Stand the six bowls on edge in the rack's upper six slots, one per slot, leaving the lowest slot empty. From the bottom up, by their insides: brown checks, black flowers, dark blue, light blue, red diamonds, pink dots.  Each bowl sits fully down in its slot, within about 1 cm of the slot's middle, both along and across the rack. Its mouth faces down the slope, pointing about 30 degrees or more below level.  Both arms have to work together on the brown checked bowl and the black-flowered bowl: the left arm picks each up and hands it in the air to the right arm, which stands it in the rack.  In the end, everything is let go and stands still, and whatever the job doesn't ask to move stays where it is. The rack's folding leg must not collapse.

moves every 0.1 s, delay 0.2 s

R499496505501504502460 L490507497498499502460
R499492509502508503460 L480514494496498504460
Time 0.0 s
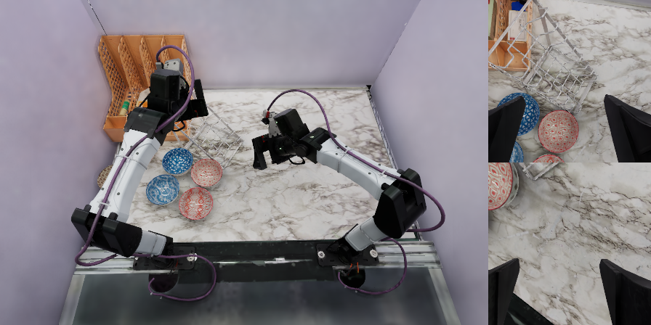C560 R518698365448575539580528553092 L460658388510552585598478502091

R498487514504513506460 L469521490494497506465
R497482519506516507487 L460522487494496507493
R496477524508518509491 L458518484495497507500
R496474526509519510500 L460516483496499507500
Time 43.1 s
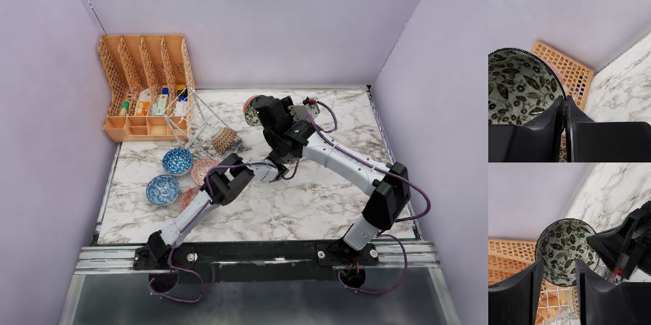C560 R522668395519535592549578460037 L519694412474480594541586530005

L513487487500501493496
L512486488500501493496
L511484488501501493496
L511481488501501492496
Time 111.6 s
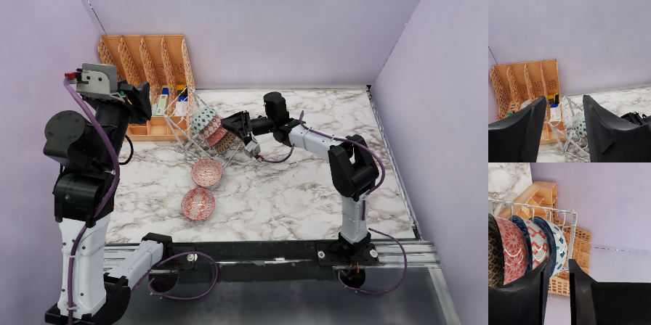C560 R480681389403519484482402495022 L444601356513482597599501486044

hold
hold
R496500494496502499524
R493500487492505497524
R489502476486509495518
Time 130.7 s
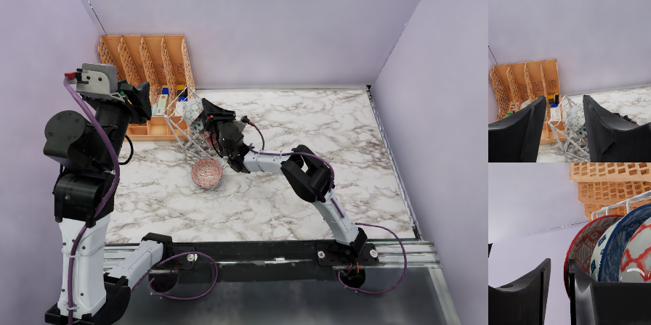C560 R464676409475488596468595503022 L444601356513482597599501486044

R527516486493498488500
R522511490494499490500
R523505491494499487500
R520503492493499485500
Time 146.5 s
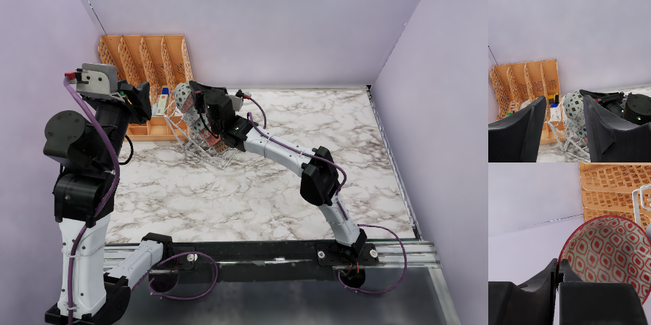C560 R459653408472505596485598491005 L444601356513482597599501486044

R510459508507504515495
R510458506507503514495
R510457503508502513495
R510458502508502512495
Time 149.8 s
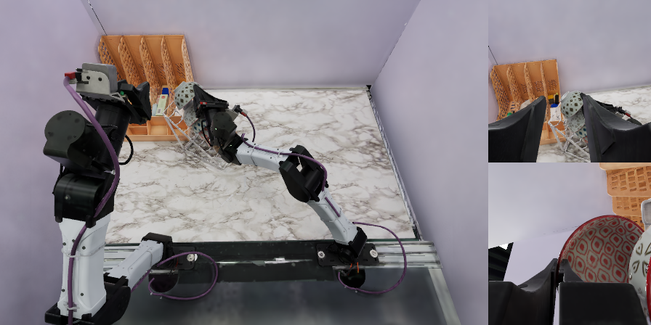C560 R460661413479478595455589511005 L444601356513482597599501487044

R496530502498500494508
R495527501498499494507
R494529502497499494500
R494530502497499493500
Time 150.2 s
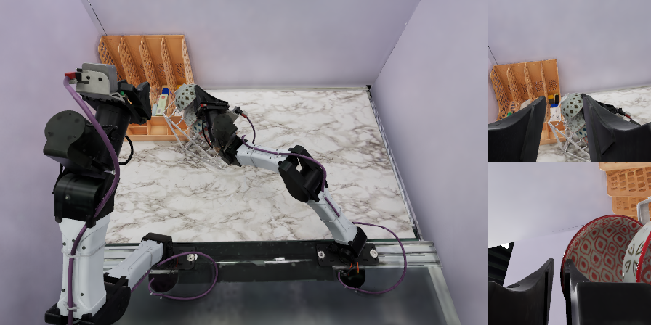C560 R460662413480477595455588512015 L444601356513482597599501487044

R494529502497499493500
R494533502493499487504
R493533503489498481500
R494526502487497478509
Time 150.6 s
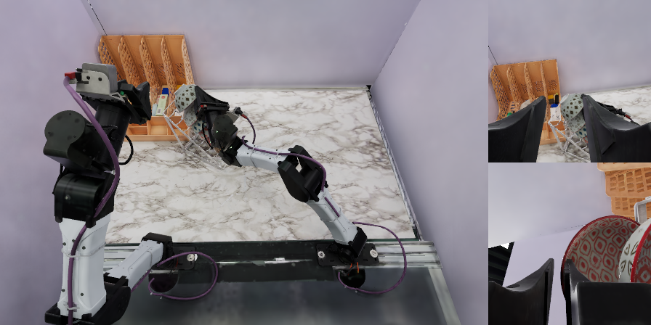C560 R460663412480477595455589512015 L444601356513482597599501487044

R496514500486496478507
R502515497487496480506
R509517494490497483500
R519517488492498486500
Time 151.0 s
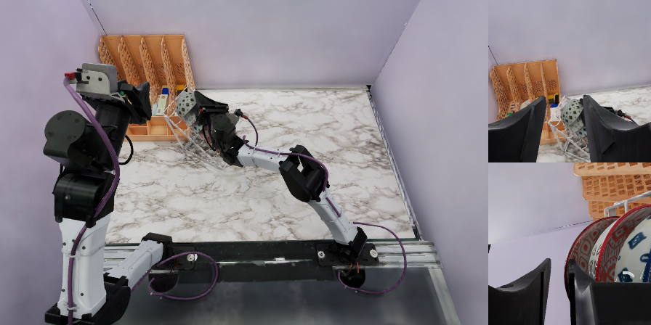C560 R459671413476488596467595503021 L444601356513482597599501487044

R527515486493498487500
R530511485492498484500
R531505486491498481500
R528491488490498478500
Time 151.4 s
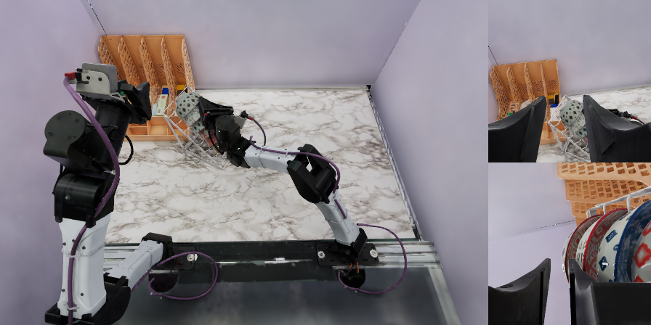C560 R464675409473497596477597496022 L444601356513482597599501487044

R524478488490497476500
R526465486492497481500
R530458483494498486500
R524468487496499490500
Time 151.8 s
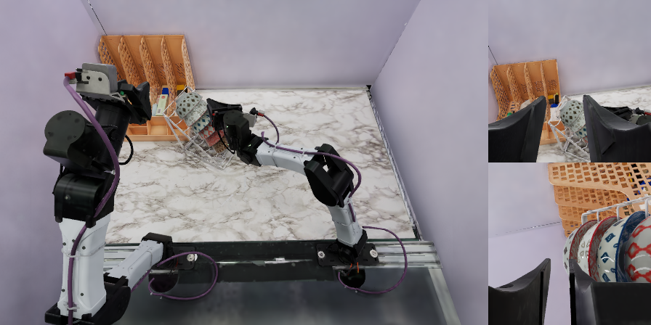C560 R471672406471508595492599489022 L444601356513482597599501487044

R517481491497500492500
R509496496497500493500
R506505498496500493500
R505503499497500494500
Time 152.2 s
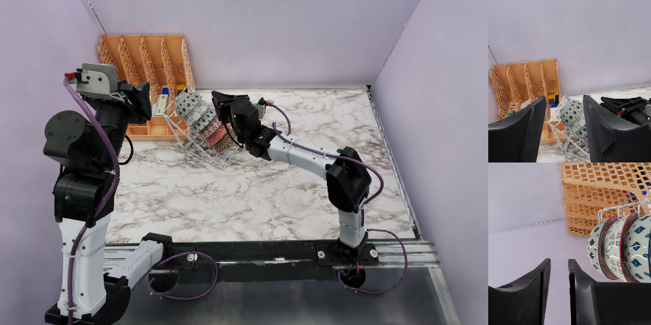C560 R476661403470510595496599488022 L444601356513482597599501487044

R505501499498500495500
R505498499498501496500
R505495500
R504493499
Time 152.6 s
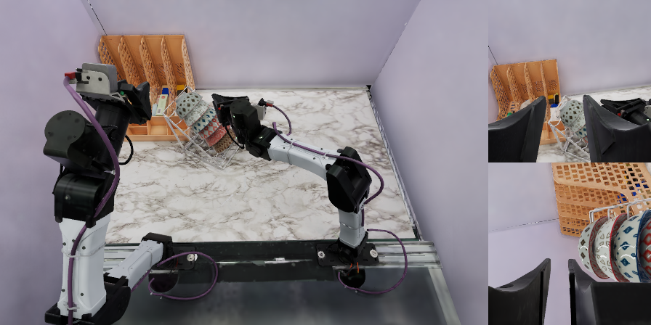C560 R476664403470513594500599486022 L444601356513482597599501487044

R504491499
R503493499
R502494500
R501498501
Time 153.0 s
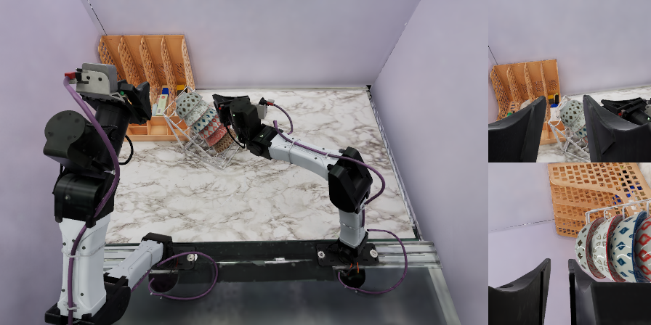C560 R477664402470516594503599484022 L444601356513482597599501487044

hold
hold
hold
hold
hold
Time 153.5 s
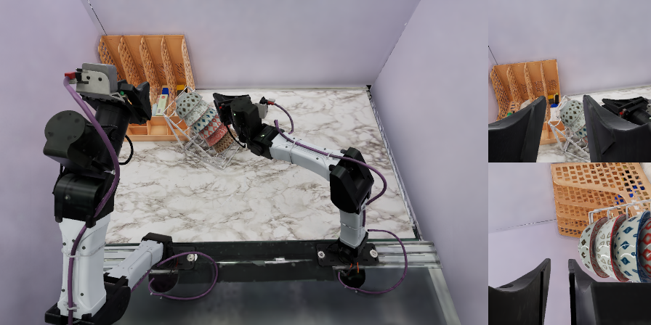C560 R477663402470515594502599485022 L444601356513482597599501487044

hold
hold
hold
hold
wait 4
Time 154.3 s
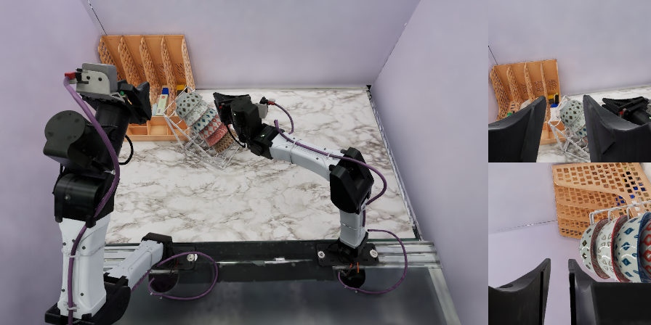C560 R477662402471515594502599485022 L444601356513482597599501487044

done
